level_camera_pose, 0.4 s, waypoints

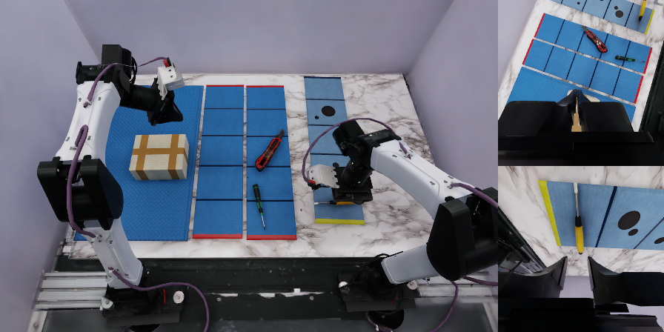R 299 768 347, 1 100 -1, -3 1 100, 42. L -190 636 518, 76 59 27, 34 -1 -94, 0. Camera 851, 0 87 49, 100 0 0
R575692337501600499497501600042 L453659379576559527534499406000

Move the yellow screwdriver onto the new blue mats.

R578707338500600499496501600043
